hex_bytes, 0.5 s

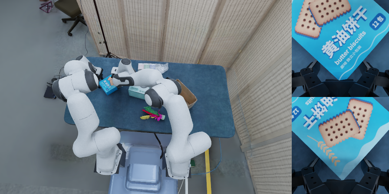R -228 1218 769, -27 96 3, 16 1 99, 75. L -390 1225 776, 28 96 -5, -17 0 -99, 75. Camera 1255, 0 89 46, 100 0 0

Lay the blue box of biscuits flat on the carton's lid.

8837ED6238008008001D787A7FD63F8008008001CF
